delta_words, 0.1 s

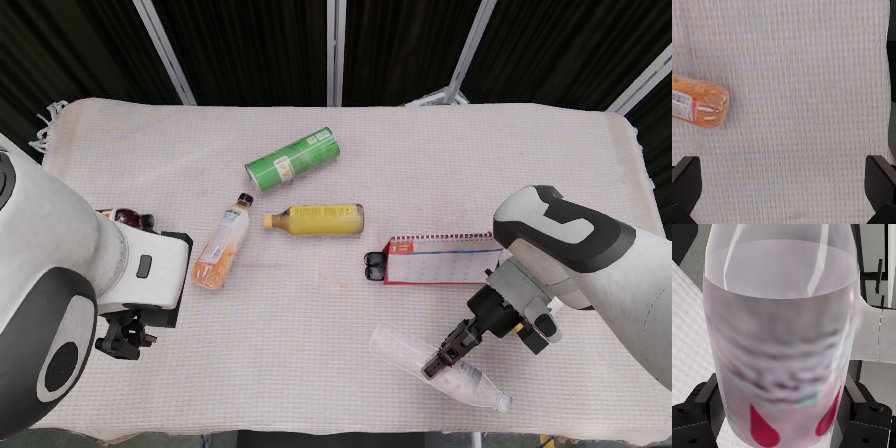R 165 728 39, -69 40 -60, -31 -92 -25, 55. L -228 555 107, -2 100 0, -8 -1 -100, 85. Camera 867, 1 93 36, 100 -1 0

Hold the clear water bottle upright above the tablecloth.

R right 4 up 8 away 13 tipnear 10 cw 11 close 40
